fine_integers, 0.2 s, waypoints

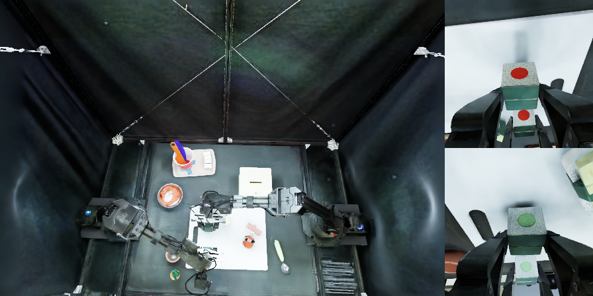R -38 66 43, -30 1 -95, -5 -100 0, 37. L -132 67 49, 22 -2 -98, 6 100 -1, 37. Camera -225 9 1221, 46 0 -89, 2 -100 1
-3756,6586,4251,-30974,729,4815,3718,-13240,6704,4873,890,29172,-250,3655

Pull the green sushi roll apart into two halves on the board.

-3556,6590,3451,-30914,738,4920,0,-13050,7108,3473,969,29096,-102,0
